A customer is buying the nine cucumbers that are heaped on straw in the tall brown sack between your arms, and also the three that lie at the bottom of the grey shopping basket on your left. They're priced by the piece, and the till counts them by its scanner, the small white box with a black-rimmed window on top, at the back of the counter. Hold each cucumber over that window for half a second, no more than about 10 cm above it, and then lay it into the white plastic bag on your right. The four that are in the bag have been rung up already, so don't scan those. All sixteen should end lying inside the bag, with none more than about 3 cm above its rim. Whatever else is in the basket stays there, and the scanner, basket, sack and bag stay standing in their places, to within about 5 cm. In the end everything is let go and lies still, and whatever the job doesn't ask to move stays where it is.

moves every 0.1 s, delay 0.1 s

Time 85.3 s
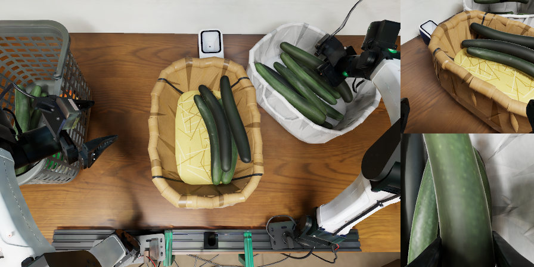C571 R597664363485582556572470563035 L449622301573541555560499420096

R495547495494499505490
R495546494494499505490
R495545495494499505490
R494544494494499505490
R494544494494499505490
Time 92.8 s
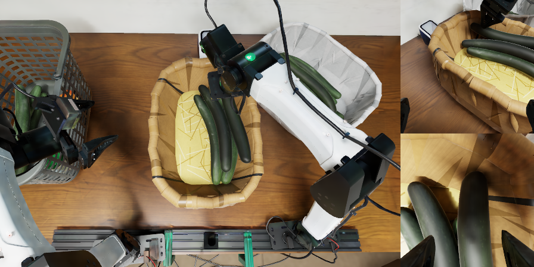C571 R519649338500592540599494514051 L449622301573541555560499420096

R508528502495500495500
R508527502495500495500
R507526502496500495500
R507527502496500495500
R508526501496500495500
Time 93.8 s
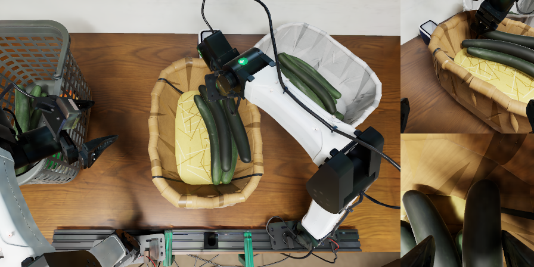C571 R518655340500592540599494514051 L449622301573541555560499420096

R510520500496500496500
R510519500496500496500
R510520500496501496500
R508517499496501496500
R505512499497500497487
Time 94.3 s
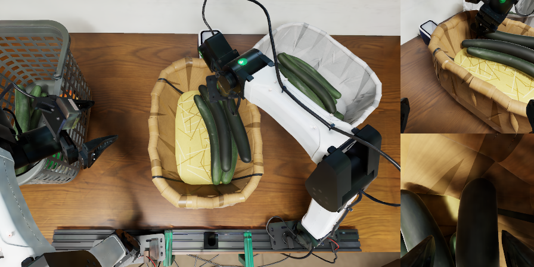C571 R519658340502592538599492514051 L449622301573541555560499420096

R503504500499500499487
R502498500500500500494
hold
R499498499
R499498499
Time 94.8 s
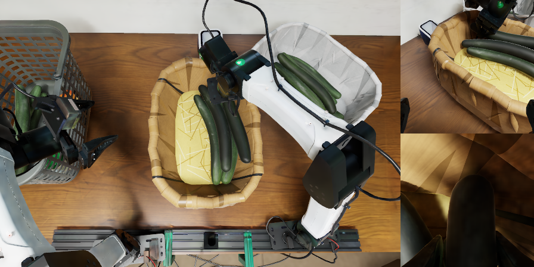C571 R520661340504593536598490514039 L449622301573541555560499420096

R499498499
R499498499
R499498499500500500462
R500498499500500500462
R499498499500500501471
R499498500500500501471
R499498500500500501470
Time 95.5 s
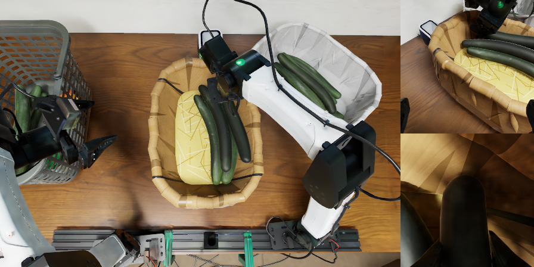C571 R520661340504593536598490514031 L449622301573541555560499420096

R499498500
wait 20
R500490500
R501481500501499500490
R501459502503498500490
R501442503505497500490
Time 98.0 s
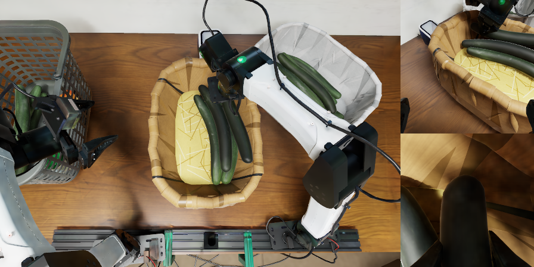C571 R521656338504594533598490515031 L449622301573541555560499420096

R496432515512490499490
R492432526518483497490
R490450533522476493490
R490469537523472488490
R490485537524469485490
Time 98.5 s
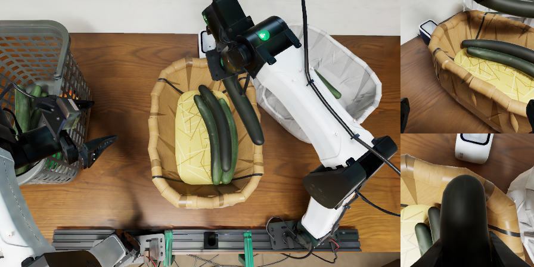C571 R514630348491583555594489533031 L449622301573541555560499420096

R493491535524469483490
R495495530523469482490
R493492528524468483490
R491489526524467484490
R489488525524466484490
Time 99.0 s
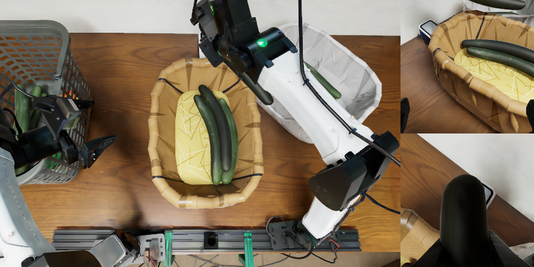C571 R509626363477564573576465554031 L449622301573541555560499420096

R486489526525466485490
R483491527525466485490
R480503529524465485490
R475516533522465485490
R472529538520466486490
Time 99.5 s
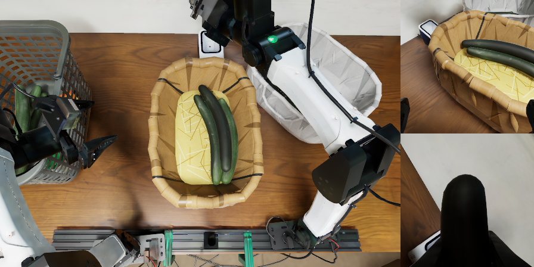C571 R504617376453540579547436561031 L449622301573541555560499420096

R470530539520467488490
R471537534515473491490
R473544529510479494490
R477551523504486496490
R481555520500491498490
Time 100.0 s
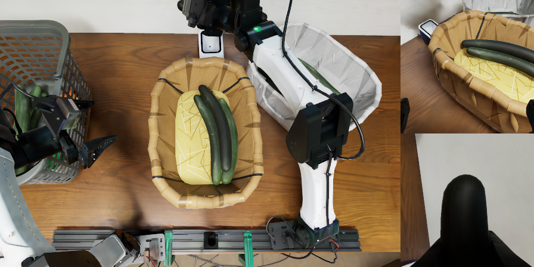C571 R495632391433534566520423561031 L449622301573541555560499420096

R486549517499495499490
R489541515500497500490
R492527512
R493517509501498500490
R495510506
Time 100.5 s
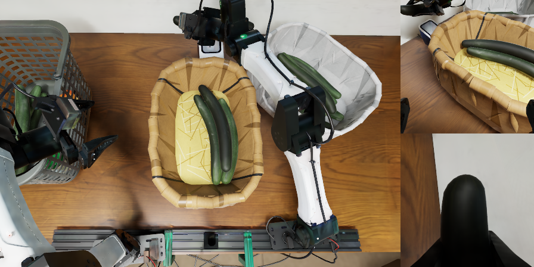C571 R491648396430538561516425565031 L449622301573541555560499420096

R496507504
R497509502
R497510502
R497511502
R497511502
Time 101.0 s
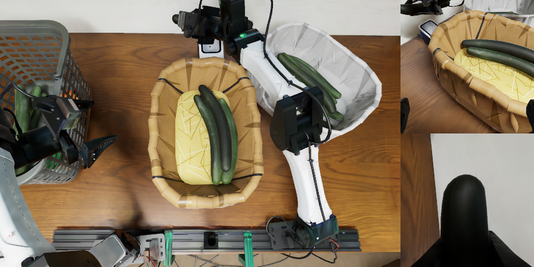C571 R490648397429536561516425564031 L449622301573541555560499420096

R498510502
R498507501
R498501501
R498497501
R499496500
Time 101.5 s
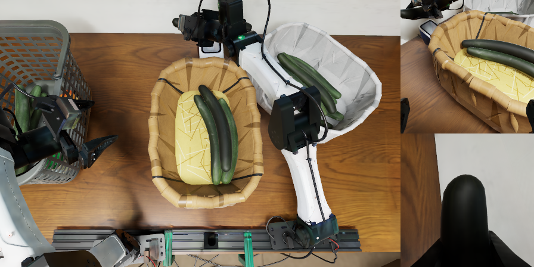C571 R490651397429538560515425565031 L449622301573541555560499420096

R499498500
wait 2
R502494498501500500490
R504487497502500501490
R509470494504500501490
R515456490505501502490
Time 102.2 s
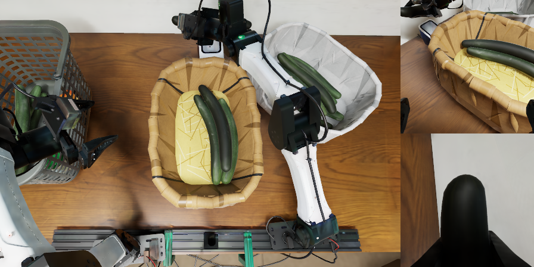C571 R490650398429536560515424563031 L449622301573541555560499420096

R532435486505504503490
R547412485507508504490
R567415487504515503490
R579434488499520502490
R586469490491525500490
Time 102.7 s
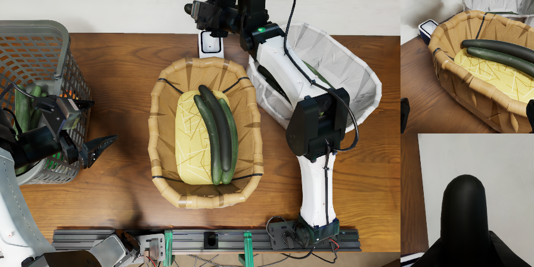C571 R506630393434532568522422559031 L449622301573541555560499420096

R588498493485529499490
R589512495482531499490
R589511494483532499490
R590503493485533498490
R590496492486534498490
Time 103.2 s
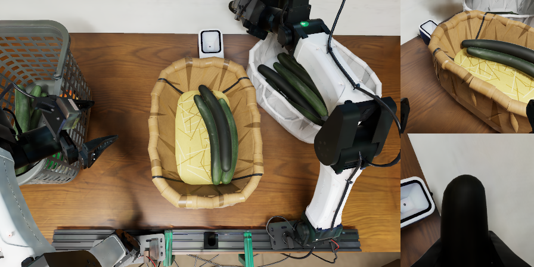C571 R536636393458551575539435566031 L449622301573541555560499420096

R590493491487534498490
R590489494489533497490
R590488496490533497490
R590497497489532497490
R580527497484529501490
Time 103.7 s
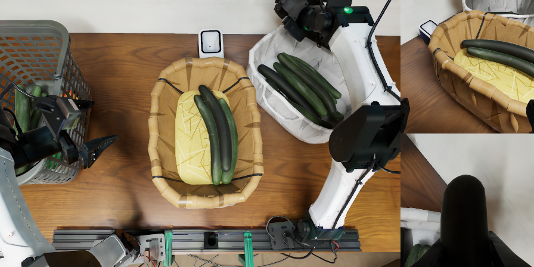C571 R573636391492569572563447557031 L449622301573541555560499420096

R571554496479526505490
R548572496478519510490
R529576496481513514490
R513564496485508514490
R503553495488505515490
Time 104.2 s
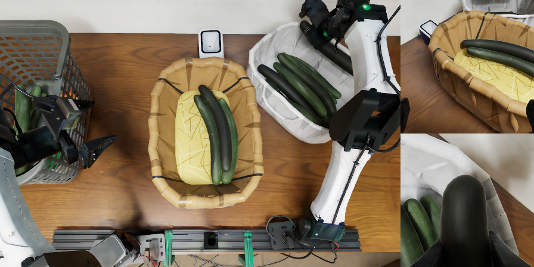C571 R592660391499584554578467553031 L449622301573541555560499420096

R500537496493503511490
R500528495496503508490
R501526495497503504490
R502532490495503503490
R502533489495503503490
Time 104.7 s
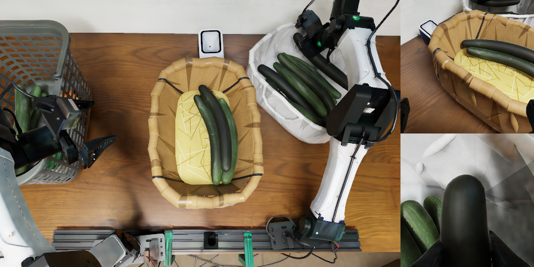C571 R592673392491586550581477554031 L449622301573541555560499420096

R502533489495503502490
R503528489495503502490
R503525489495503502490
R503519490496503502490
R503517489495503502490
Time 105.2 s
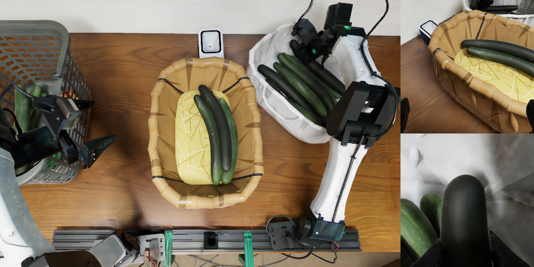C571 R592681392491586550581477554031 L449622301573541555560499420096

R503514489495503502490
R503514489495503502490
R503514489495503502490
R503515489495503502490
R503514489495503502490
R503514489495503502490
R502514489495503502490
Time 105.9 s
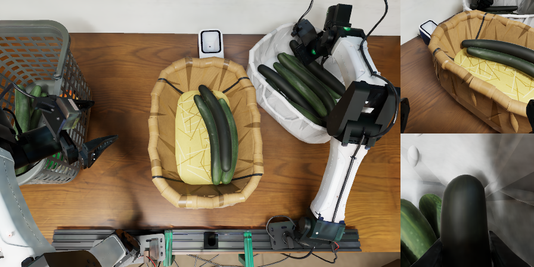C571 R592681392491586551581477554031 L449622301573541555560499420096

R501507494497501501514
R500501499500500500513
R500501499499500500511
hold
R501492499500500499500
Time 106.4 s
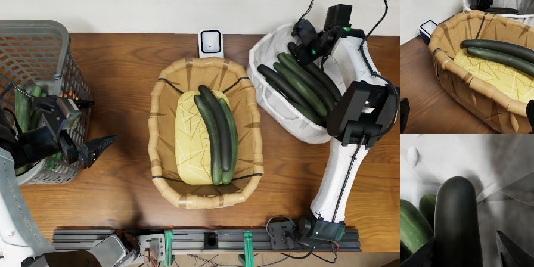C571 R592681392491586551581477553042 L449622301573541555560499420096

R501482499501501497500
R501459499504501493500
R502435501507502489500
R500408499510502486500
R495388499514502484500
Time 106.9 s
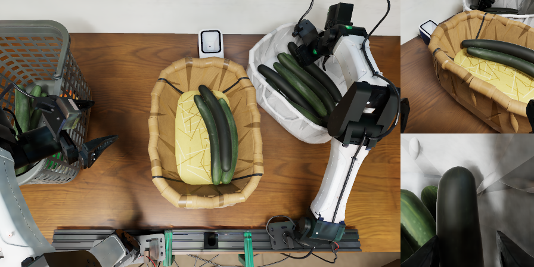C571 R593675390496587549581474552042 L449622301573541555560499420096

R481390486514503486500
R471402473511505490500
R460432454505507496500
R454457444501509502500
R451476438498510505506
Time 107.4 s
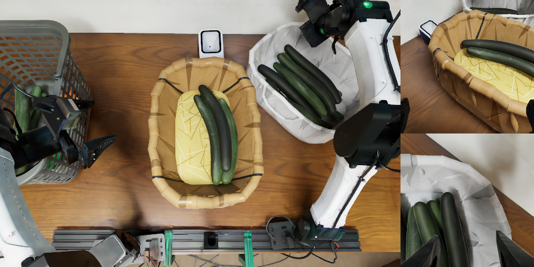C571 R582642381504580560579460547042 L449622301573541555560499420096

R450481439498511508506
R450483438498512509505
R451484436498512510500
R451487435498513510500
R452490436498513510500
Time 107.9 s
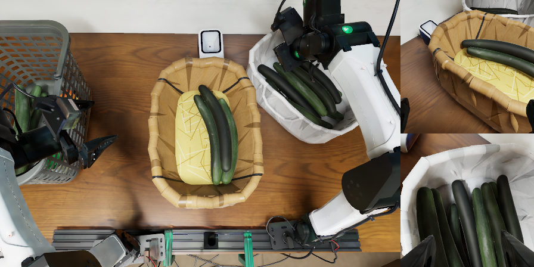C571 R559638357500583555586472543050 L449622301573541555560499420096

R452493436498514510500
R454495436498514510500
R455498437498515510506
R456500438498515510506
R459508441498515510505
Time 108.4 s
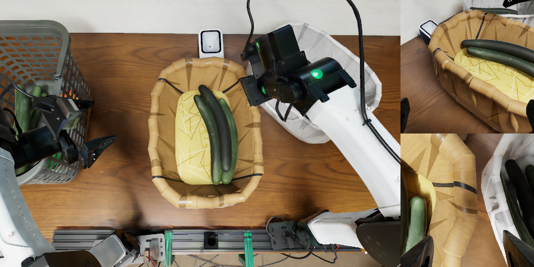C571 R535637330493586551592486537054 L449622301573541555560499420096

R462514444499516510500
R472518454499515508500
R478516465501515507500
R489510479502513505500
R495505486503510504500
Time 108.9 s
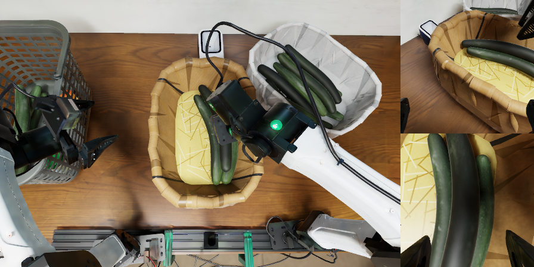C571 R518646310489588547596497529057 L449622301573541555560499420096

R502499494503508502500
R504496497503505501500
R505494499504504500500
R505494499504502499500
R505494499504502499500
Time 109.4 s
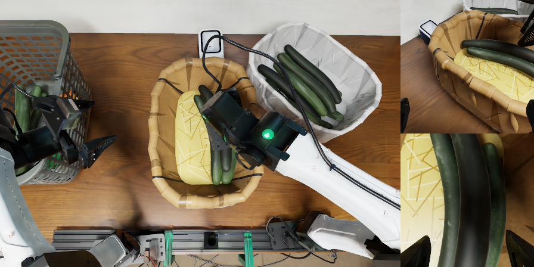C571 R516648307489587547598500522057 L449622301573541555560499420096

R505493499504501499500
R504494499503501499500
R503497500
hold
hold
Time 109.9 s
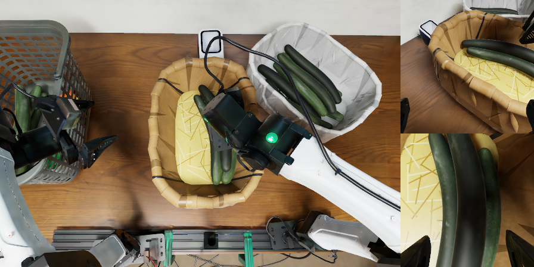C571 R517646307490586550598499521057 L449622301573541555560499420096

hold
hold
hold
R500508501499502500500
R500515504499504500500
R499524510500504500500
